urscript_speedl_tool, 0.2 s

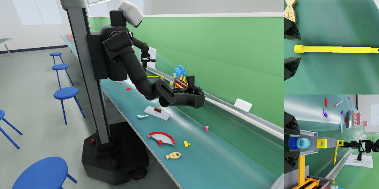R 260 515 935, -37 30 88, 92 0 39, 32. L 27 636 1530, -1 100 0, 9 0 -100, 32. Camera 647, 0 51 86, 100 0 0

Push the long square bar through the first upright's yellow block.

speedl(in_tool([0.000, 0.000, 0.000, 0.00, 0.00, 0.00]), a=5) # right
rq_move(166) # right
speedl(in_tool([-0.004, -0.001, 0.035, 0.00, 0.00, 0.00]), a=5) # left
rq_move(165) # left
